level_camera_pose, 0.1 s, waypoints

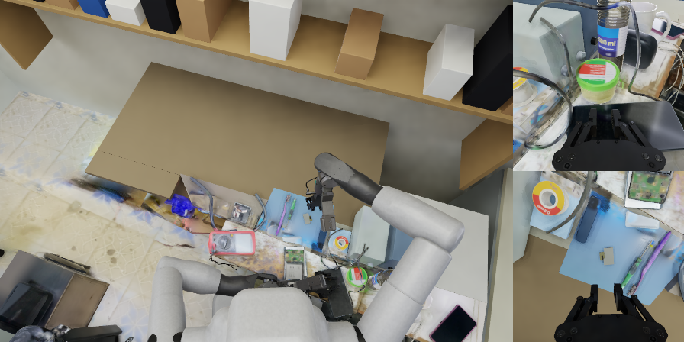R 215 1095 376, 1 100 -9, -99 0 -12, 21. L 280 1203 136, 94 31 15, 14 4 -99, 20. Camera 1245, 0 90 43, 100 0 0
R554774344501600491401500488021 L570801284594531515514504401020

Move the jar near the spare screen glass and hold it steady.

R554774344501600491401500488022 L572802284593531519520502402020
